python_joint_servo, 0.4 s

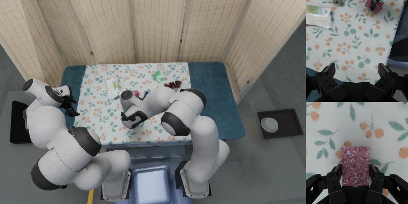R joints 41 24 6 -128 -6 151 9, 368 151 54, 0 0 -100, -5 -100 0, 52. L joints 9 -18 30 -141 -11 119 69, 352 470 264, 11 -32 -94, -94 -34 1, 85. Camera -174 29 1264, 49 -2 -87, -3 -100 1
right.servo_j([0.724, 0.413, 0.103, -2.233, -0.100, 2.642, 0.163])
right.gripper.move(0.052)
left.servo_j([0.161, -0.318, 0.530, -2.467, -0.189, 2.069, 1.198])
left.gripper.move(0.085)

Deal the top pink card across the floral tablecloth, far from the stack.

right.servo_j([0.806, 0.577, 0.123, -1.999, -0.129, 2.572, 0.238])
right.gripper.move(0.042)
